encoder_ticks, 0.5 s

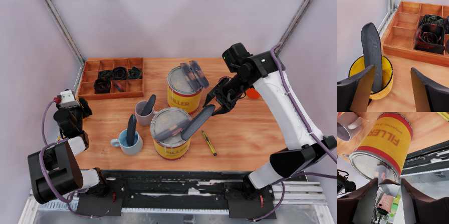R joints 24 91 107 -91 -13 65, 239 -125 271, 13 31 -94, -62 -72 -32, 36. L joints 25 76 19 50 8 2, 348 443 129, 95 29 -14, 29 -96 -1, 59. Camera -118 12 854, 51 2 -86, 2 -100 -2
2320,3086,3264,1017,1902,2791,36,2336,2912,2260,2616,2138,2073,59

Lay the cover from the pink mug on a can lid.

2408,3051,3192,986,1884,3014,0,2361,2937,2314,2581,2107,2101,58
